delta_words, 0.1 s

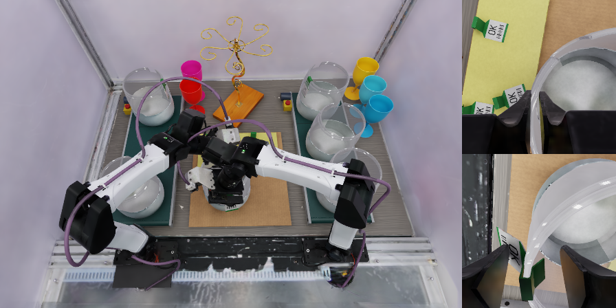R -29 805 310, -38 92 -11, -16 5 98, 55. L -37 785 447, 75 61 25, 19 16 -97, 8. Camera 955, -2 87 49, 100 2 0

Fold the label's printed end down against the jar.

R left 2 down 2 away 5 tipaway 2 close 1 L right 0 tipaway 0 close 8
